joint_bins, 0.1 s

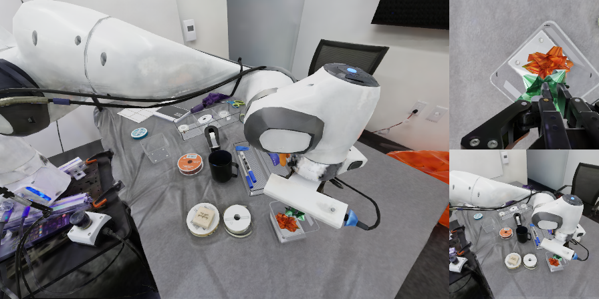R joints -45 69 3 -42 -2 111 -65, 573 -556 103, 0 1 -100, -34 94 1, 13. Camera 307 -658 536, 40 62 -67, 81 -58 -6

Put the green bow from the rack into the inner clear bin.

129 134 128 136 128 126 128 1
